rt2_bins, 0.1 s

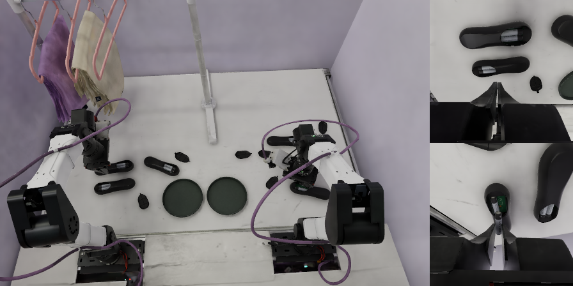R 187 -345 59, 0 -3 -100, 91 -42 2, 9. L 256 333 101, 22 0 -98, 2 -100 1, 3. Camera -166 -26 967, 50 -1 -86, -5 -100 -1

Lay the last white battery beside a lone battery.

0 128 128 128 128 128 127 255 128 128 128 128 128 128 245
